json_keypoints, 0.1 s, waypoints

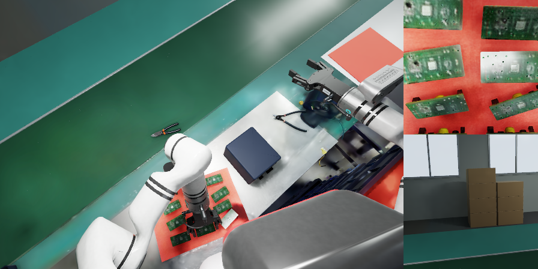R 421 -332 239, 94 23 -25, 24 -97 -2, 64. L 126 59 42, -45 2 -89, -3 -100 -1, 63. Camera 134 66 734, 36 -13 -92, -33 -94 0
{"right": {"points": [308.3, -359.6, 269.0, 411.2, -290.7, 240.3, 431.2, -372.4, 238.6]}, "left": {"points": [180.3, 57.2, 148.6, 124.9, 17.9, 41.3, 127.5, 101.0, 41.8]}}

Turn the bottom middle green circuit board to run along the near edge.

{"left": {"points": [180.8, 57.1, 139.3, 125.1, 17.2, 32.2, 128.1, 101.2, 32.3]}}
